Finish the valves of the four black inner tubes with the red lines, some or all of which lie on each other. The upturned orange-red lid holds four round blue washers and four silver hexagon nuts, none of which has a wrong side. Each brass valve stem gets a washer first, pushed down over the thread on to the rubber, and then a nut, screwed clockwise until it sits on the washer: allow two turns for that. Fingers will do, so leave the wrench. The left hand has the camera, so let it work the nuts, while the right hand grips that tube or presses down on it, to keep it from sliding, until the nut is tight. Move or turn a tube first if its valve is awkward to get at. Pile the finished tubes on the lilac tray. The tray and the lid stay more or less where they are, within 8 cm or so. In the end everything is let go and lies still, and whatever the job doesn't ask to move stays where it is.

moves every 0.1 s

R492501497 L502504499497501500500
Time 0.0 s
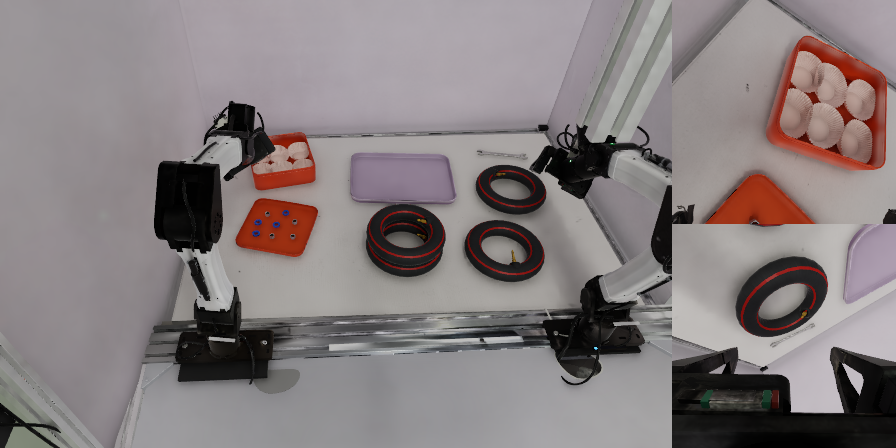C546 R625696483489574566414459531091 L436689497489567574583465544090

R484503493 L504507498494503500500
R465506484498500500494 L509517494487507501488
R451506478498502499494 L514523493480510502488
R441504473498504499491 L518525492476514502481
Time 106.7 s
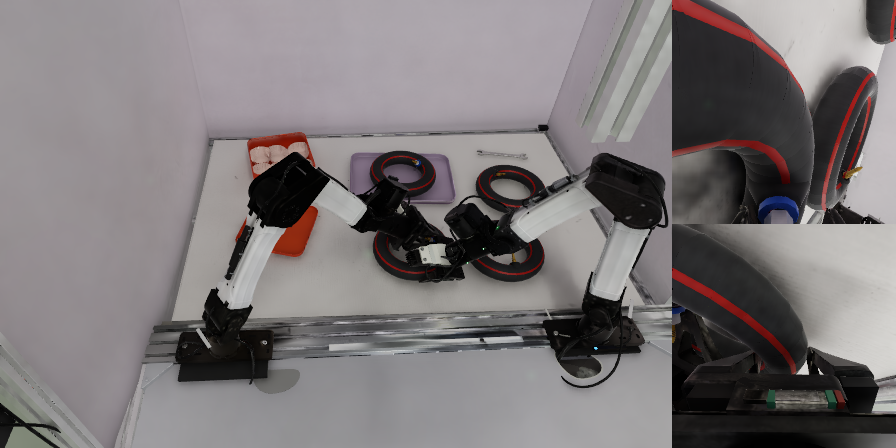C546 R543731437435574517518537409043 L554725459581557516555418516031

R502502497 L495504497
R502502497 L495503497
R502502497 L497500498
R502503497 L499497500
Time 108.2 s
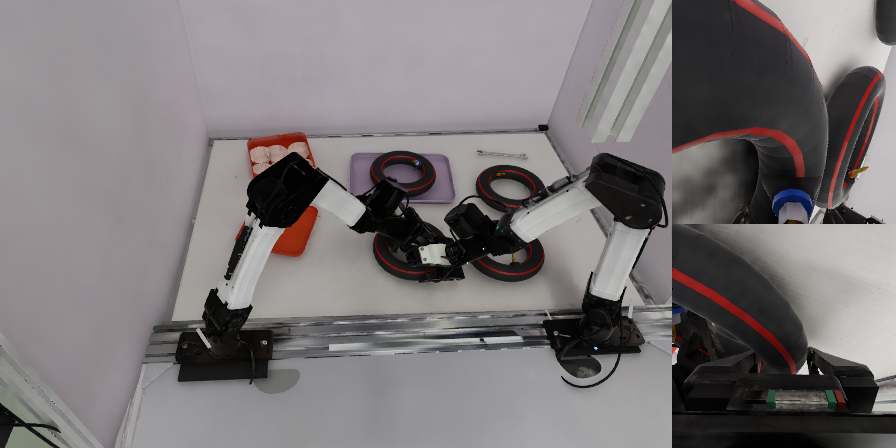C546 R543731437435574517518537409043 L553726458580559516556419517031

R502502497 L506502497501501499493
R502502497 L506502497520514504477
R502502497 L505501498540528508482
R502503497 L504501501557539511489
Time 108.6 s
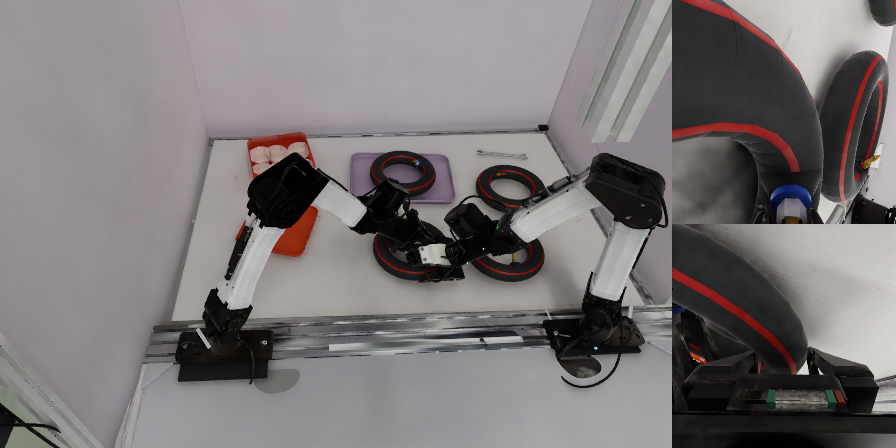C546 R543731437435574517518537409043 L554726457579559516559419504013

R502503497 L503501501566546513495
R502503498 L504501501570549514495
R502502498 L504500501573552514495
R502502497 L505500501574553514490
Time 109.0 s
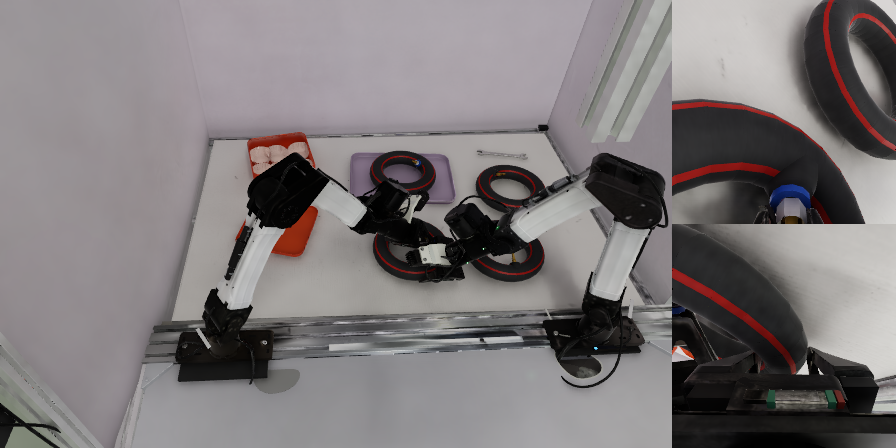C546 R543731437435574517518537409043 L553726457579560517555446436013

R502502497 L505499500574554514490
R502502497 L506499500574555515490
R502502498 L506498499575556515490
R502503497 L506497498555542510490
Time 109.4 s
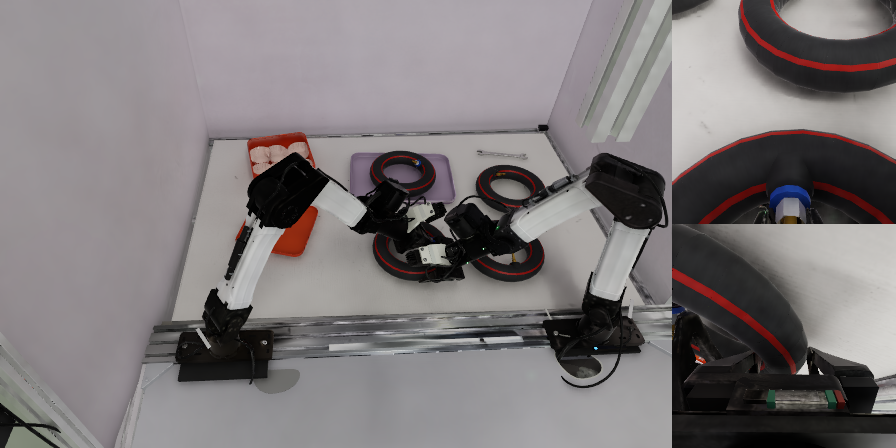C546 R543731437435574517518537409043 L553727458578560519512515402013

R502503498 L505496498536529506490
R502503498 L505497497495500497520
R502503498 L505497496461476489520
R502503498 L505496496435458483518
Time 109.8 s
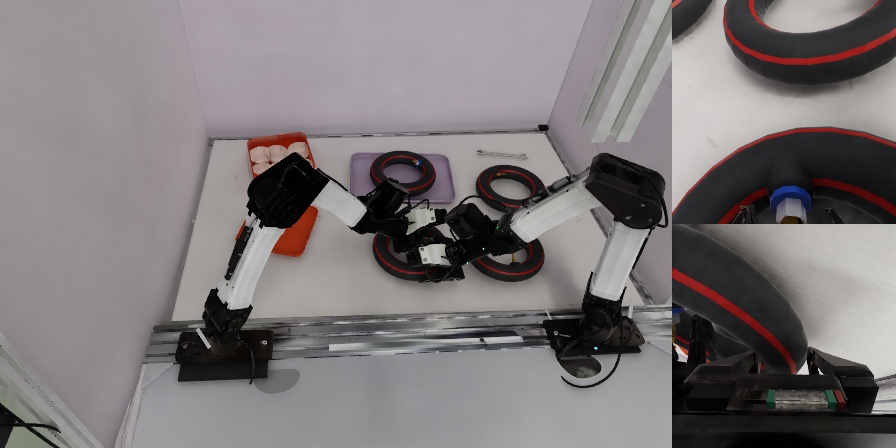C546 R543731437435574517518537409043 L553726458578560519510518402031

R502503498 L505497496420447480500
R502503498 L504497496413442478500
R502503498 L504497497407438477500
R502503498 L503497497402434476500
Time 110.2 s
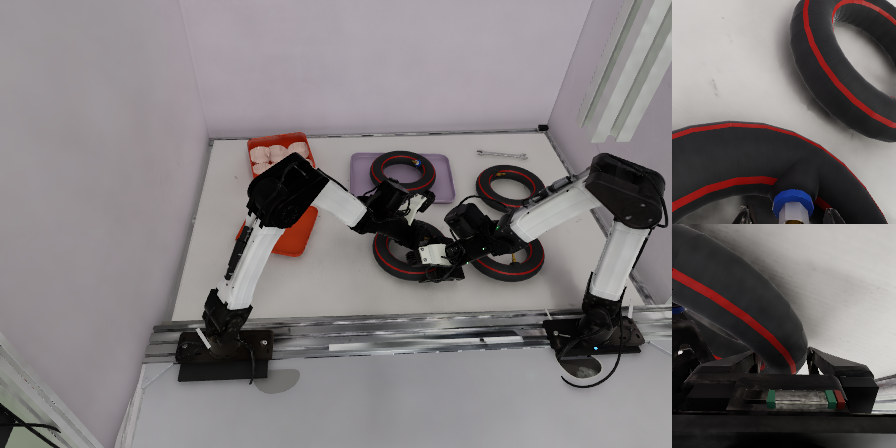C546 R543731437435574517518537409043 L553726458578559519547462420031

R502502498 L503498497396430475500
R502503498 L503498497415443479494
R502503498 L504499497434456483494
R502503498 L503499497472483492477
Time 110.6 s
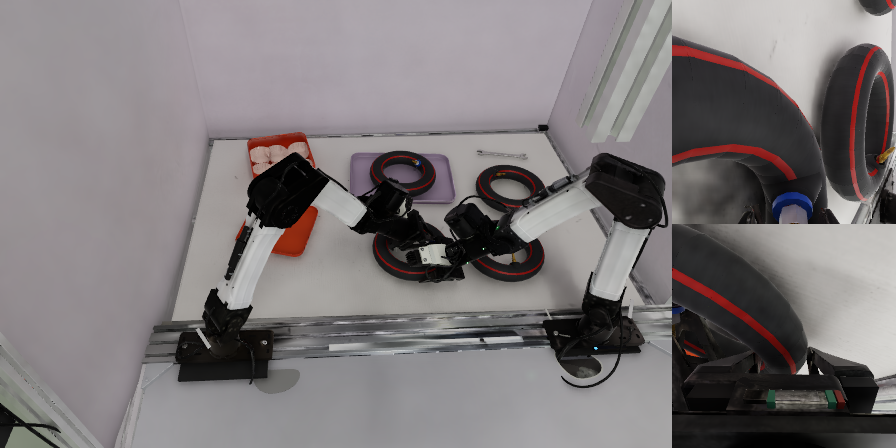C546 R543731437435574517518537409043 L553726458579559518561421493023

R502502498 L504500497510510501481
R502503498 L504500497540531508488
R502503498 L503501497556542512495
R502503498 L504501497565548513495
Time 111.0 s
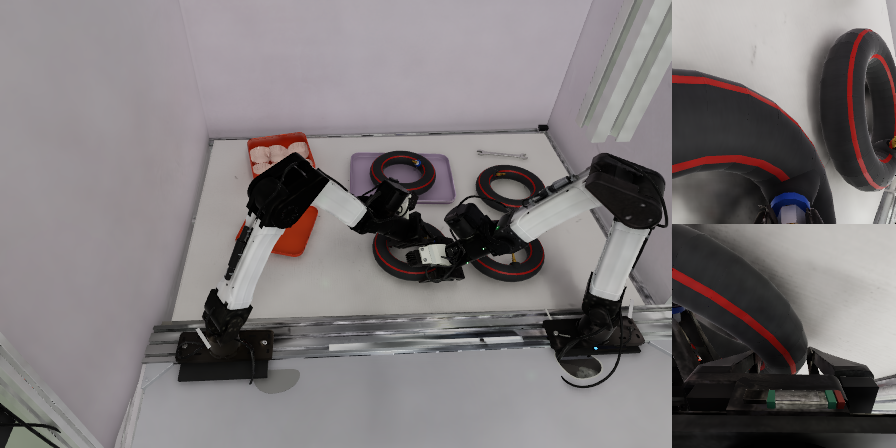C546 R543731437435574516519537409043 L553726458579559518561428469013

R502503498 L500500500500500500495
R502503498 L500500500500500500490
R502502498 L500500500492494498490
R502503498
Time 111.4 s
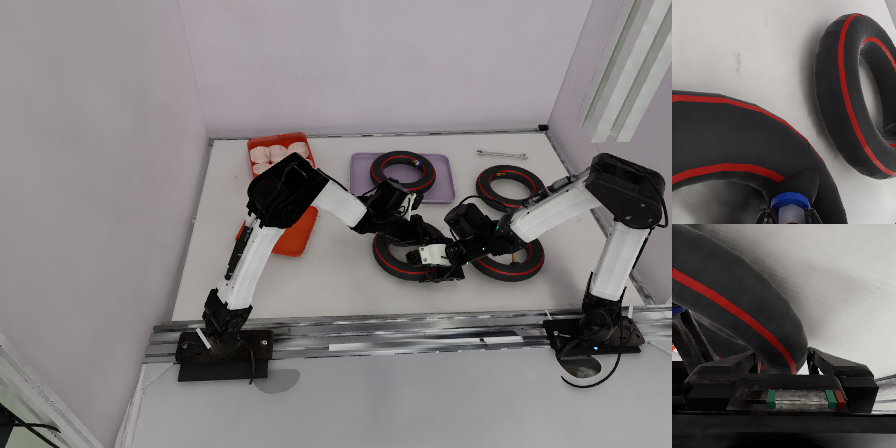C546 R543731437435574516519537409043 L553726458579559518559436452011

R503503499
R503503499 L500500500499500500517
R503503499 L500500500499500500517
R502502498 L500500500499500500516
